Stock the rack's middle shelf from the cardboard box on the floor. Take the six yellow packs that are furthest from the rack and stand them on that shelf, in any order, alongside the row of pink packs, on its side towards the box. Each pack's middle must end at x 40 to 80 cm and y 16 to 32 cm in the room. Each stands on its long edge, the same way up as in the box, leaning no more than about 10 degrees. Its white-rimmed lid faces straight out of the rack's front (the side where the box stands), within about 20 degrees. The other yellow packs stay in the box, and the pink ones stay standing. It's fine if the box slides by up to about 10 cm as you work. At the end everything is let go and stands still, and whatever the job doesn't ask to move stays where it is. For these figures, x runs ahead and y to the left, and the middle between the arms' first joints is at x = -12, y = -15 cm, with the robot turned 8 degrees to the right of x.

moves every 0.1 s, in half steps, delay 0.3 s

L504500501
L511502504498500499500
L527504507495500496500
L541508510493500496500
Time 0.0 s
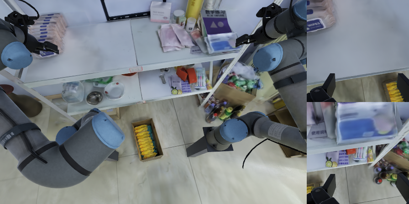C563 R608630396499587549600499505087 L364630383498588548600500504087

L557508513491498495500
L569510515491498497500
L582510515489498496500
L591512512489498496500
L602512511486496497500
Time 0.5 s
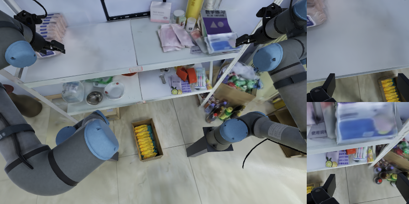C563 R608630396499587549600499505087 L372631385500590543600497505087

L611512508487496500500
L621510505489496502500
L628510497492496504500
L633510493494494504500
L637510483498494506500
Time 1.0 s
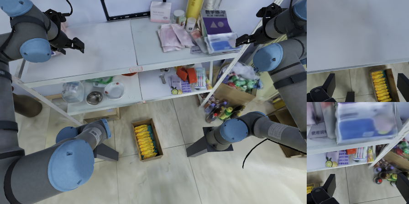C563 R608630396499587549600499505087 L395634387501594534600496507087

L641508476500496506500
L642506468504496508500
L643504460506496508500
L639502452509496505500
L635500444509498503500
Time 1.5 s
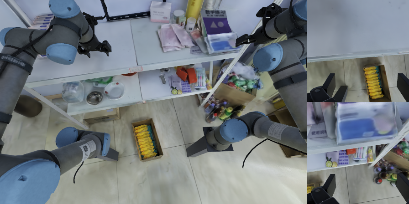C563 R608630396499587549600499505087 L426637384496595531599501511087

L626500439512498502500
L617500436514498503500
L607498435515498499500
L593498437513500498500
L579496442510500497500
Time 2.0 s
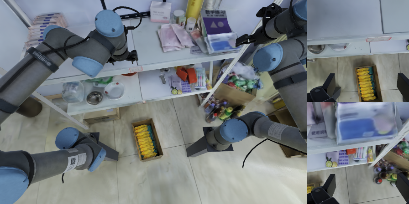C563 R608630396499587549600499505087 L457637371491592538599504514087

L563498452510500497500
L546498463508500496500
L527500475
L511500491
hold
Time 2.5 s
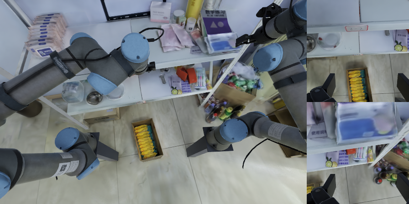C563 R608630396499587549600499505087 L477637357493588547599500515087

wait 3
L504504501
L516518508499496497500
L537538515498490493500
L558562522497484490500
L575584528496480488500
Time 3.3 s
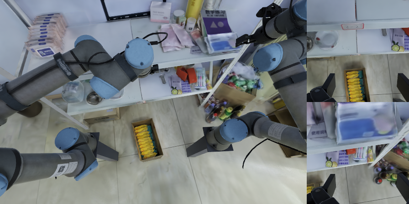C563 R608630396499587549600499505087 L479637357493588547599500515087

L588608534492476485500
L596630535491472482500
L603654533491468482500
L605676527491464482500
L605698521490460480500
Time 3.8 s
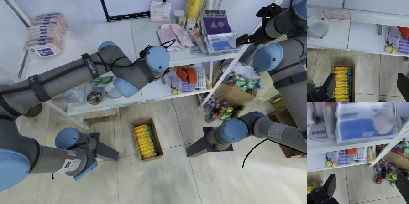C563 R608630396499587549600499505087 L494655363495590543595491529087

L599716513488456479500
L590734501486454478500
L578748488486452480500
L561758476485450482500
L544766462484450484500
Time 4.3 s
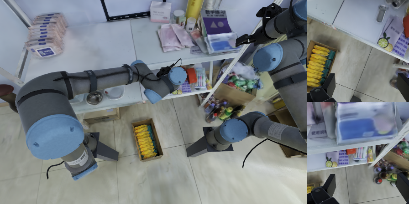C563 R608630396499587549600499505087 L518698368497594535579481558087

L524768449484448484500
L505766436486448485500
L485760425486446487500
L468750415484448490500
L452738405484448490500
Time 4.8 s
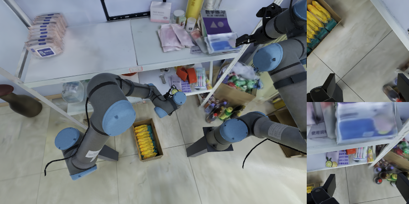C563 R608630396499587549600499505087 L529758361499597523546480586087

L439720401485452493500
L427700399487454494500
L418680400487456495500
L415658403488458498500
L417636408488462498500
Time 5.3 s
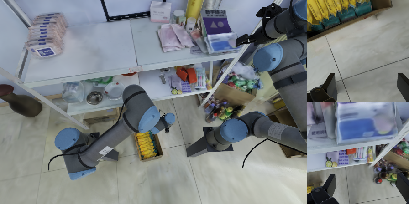C563 R608630396499587549600499505087 L520813342500599512506488599087

L421614416490468499500
L428592427492472499500
L440570441494478500500
L455548457496484501500
L471528473498490499500
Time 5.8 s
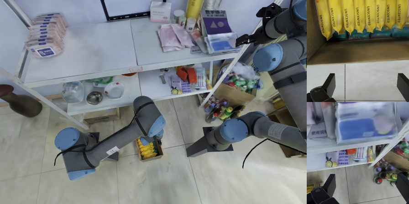C563 R608630396499587549600499505087 L502846321500600503475497597087

L486512487
L496504494
hold
hold
hold
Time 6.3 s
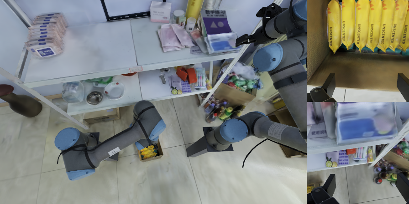C563 R608630396499587549600499505087 L494854314500600501465499594087

L501518498497502501500
L507564498497504501500
L510616497500508500500
L506648496500510500500
L497640490500510500500
L494600492500506500500
L496548494
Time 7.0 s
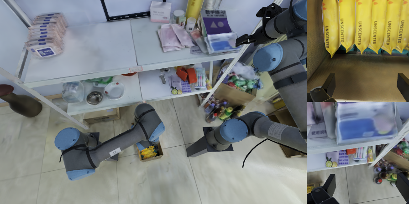C563 R608630396499587549600499505087 L496871313500600500469500595087

L499512497
hold
hold
hold
hold
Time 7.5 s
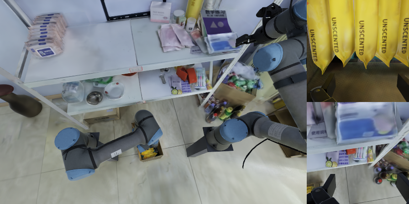C563 R608630396499587549600499505087 L495884312500600500471500596087

L500500500500502500460
L500500500500502500460
L500500500500500500460
L500500500500500500463
L500500500500500500479
L500500500500500500486
hold
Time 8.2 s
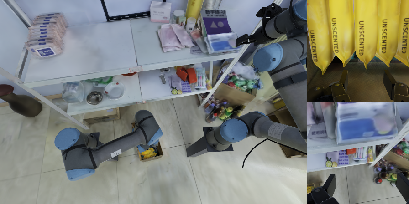C563 R608630396499587549600499505087 L495884312500600500472500596047

hold
hold
hold
hold
hold
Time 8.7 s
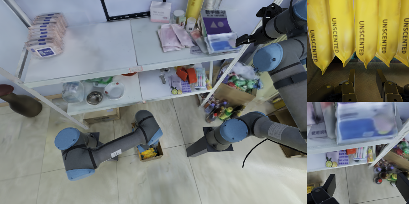C563 R608630396499587549600499505087 L495884312500600500472500596033

hold
L500510500
L499522502
L497528501
L497528501
L498524499
L500524500
L492520497
L486518497
L480510495
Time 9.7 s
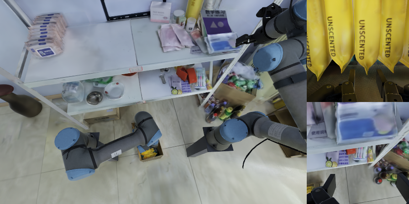C563 R608630396499587549600499505087 L495890312500600500472500596033

L480504495
L479500495
L477502494
L473502493
L471502492
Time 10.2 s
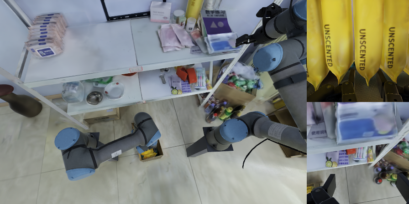C563 R608630396499587549600499505087 L491892311500600500472500596033

L469502492
L471500492
L471500492
L471500492
L480502495
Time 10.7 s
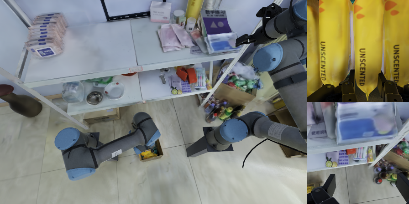C563 R608630396499587549600499505087 L486892310500600500472500596033

L480502495
L480502495
L479500495
L482500496
L482500496
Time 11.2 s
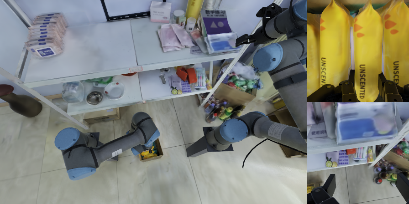C563 R608630396499587549600499505087 L481892308500600500472500596033

L482502496
L482502496
L484500497
L489500496
L492500497
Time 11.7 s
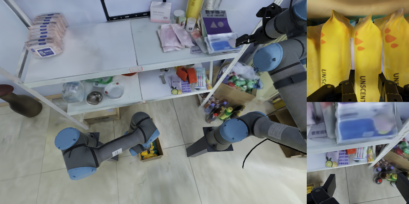C563 R608630396499587549600499505087 L477892307500600500472500596033

L492502497
L494502500500500500467
L496502501500500500467
L497500501500500500468
L498500499500500500478
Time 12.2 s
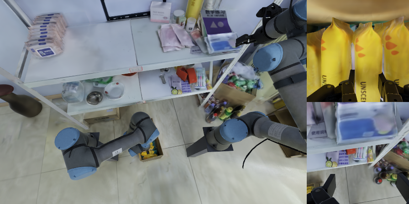C563 R608630396499587549600499505087 L475892306500600500472500596033

L498500499500500500478
L500500500500500500478
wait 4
L500494500
L500486500
L500476500
L502470501
L503480503
L503490503
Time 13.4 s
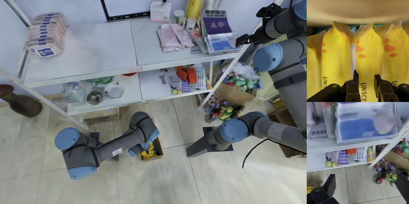C563 R608630396499587549600499505087 L474891306500600500472500596022

L504498501
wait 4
L504484501
L507442504
L511388506
L508346503
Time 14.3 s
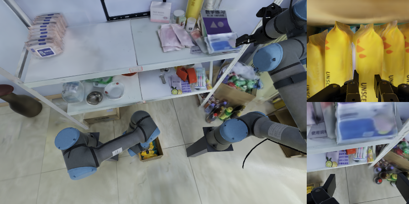C563 R608630396499587549600499505087 L475888306500600500472500596022

L501332498
L496350494
L496396494
L497454497
L498490499
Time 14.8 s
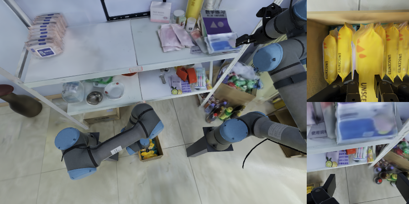C563 R608630396499587549600499505087 L475859307500600500472500596022

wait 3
L504500501
L513492511
L528482522
L547470537
L562460548
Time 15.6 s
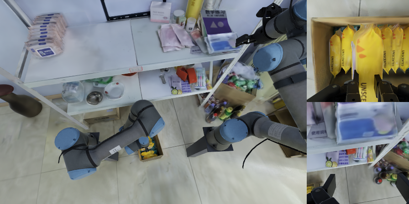C563 R608630396499587549600499505087 L475850306500600500472500596022

L572446560500502500490
L581432572
L589416581
L593398587500502500490
L594378591
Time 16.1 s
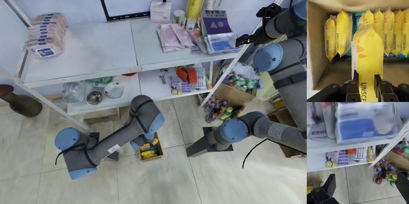C563 R608630396499587549600499505087 L487842316500600500472500596021

L592360595500504500490
L587342597
L579324597
L570306593501502498490
L557290587
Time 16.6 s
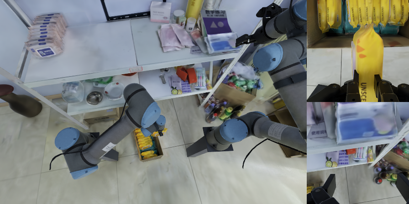C563 R608630396499587549600499505087 L510812338499600500475500597021

L543278578501504498490
L526266568
L509258556
L490256541500502500490
L474256527
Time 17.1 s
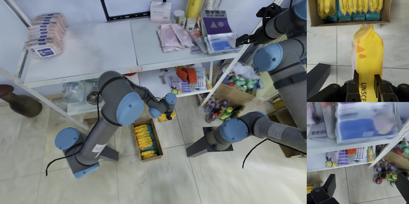C563 R608630396499587549600499505087 L521769356500600500476500597021

L459260514502504501490
L446266498
L433278486
L425292472501502498490
L420308462
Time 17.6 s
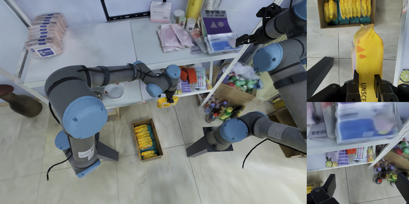C563 R608630396499587549600499505087 L516714363499600500478500598021

L416326455
L416346450500502500490
L421366448
L427386448
L436408453
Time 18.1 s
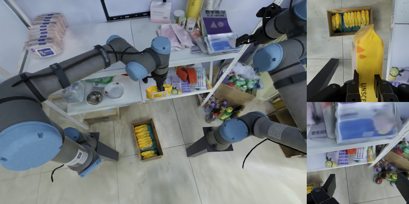C563 R608630396499587549600499505087 L498669355500600500479500598021

L446428460500502500490
L459448471
L475468481
L490486492
L497496497
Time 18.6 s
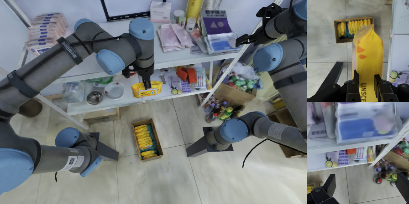C563 R608630396499587549600499505087 L483647344500600500481500598021

hold
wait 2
L499498515
L497492558
L492484624
L476478688
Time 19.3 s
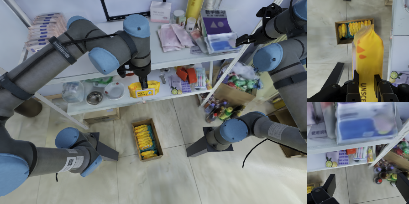C563 R608630396499587549600499505087 L481644343500600500481500598021

L448480740
L409484782
L429494689
L396500701
L343506732
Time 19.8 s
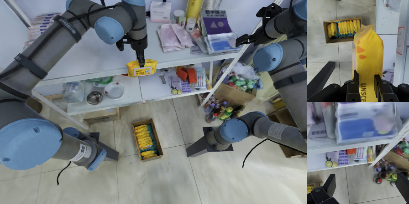C563 R608630396499587549600499505087 L473640387500600500481500598022

L357504705
L332516684
L278526695
L301524669
L292530634
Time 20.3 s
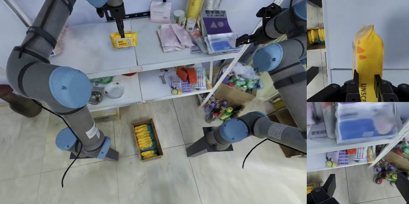C563 R608630396499587549600499505087 L447640429500600500481500598022

L260536621
L287532605
L309534570
L312534555
L278540556
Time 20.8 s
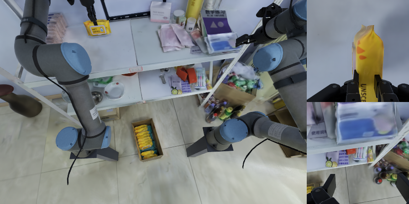C563 R608630396499587549600499505087 L395647465500600500481500598022

L366528526
L441512512
L486504504
hold
hold
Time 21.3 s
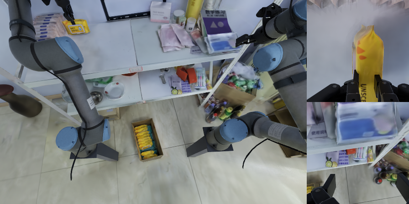C563 R608630396499587549600499505087 L357654475500600500481500598022

hold
L500510500
L500518500
L501520498
L501512498
L500510500
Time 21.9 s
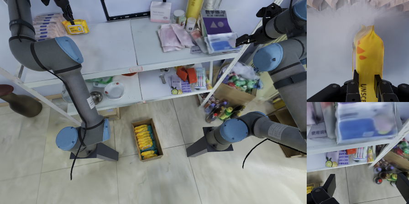C563 R608630396499587549600499505087 L356656476500600499481501598022

L500508500
L500502500502500501519
L501500498500500500519
L500496500500500500519
L500496500500500500511
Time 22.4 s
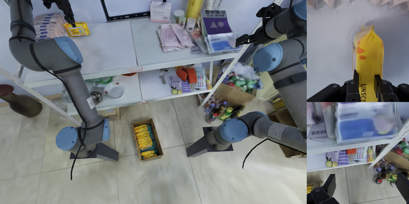C563 R608630396499587549600499505087 L356659476500600499481501598022

hold
hold
hold
hold
hold
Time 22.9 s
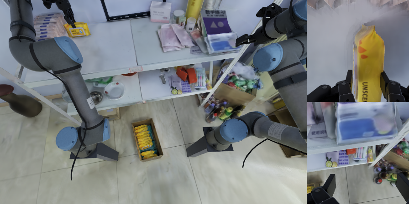C563 R608630396499587549600499505087 L356659476500600500481500598040

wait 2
L500488500
L500478500
L500472500
L500476500
L500476500
L499476502
L499486502
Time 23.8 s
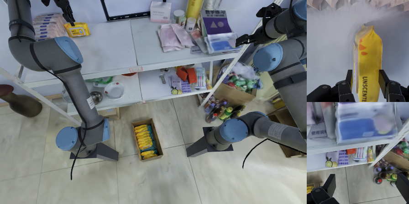C563 R608630396499587549600499505087 L356653475500600500481500598040

hold
L500506500
L500506500
L500506500
hold
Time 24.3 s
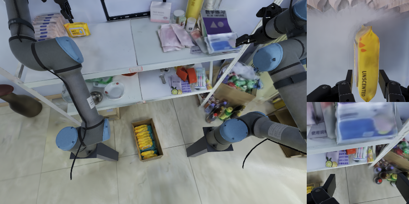C563 R608630396499587549600499505087 L356649476500600500481500598040

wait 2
L520498498
L576486488
L657472467
L735458436
L788454397
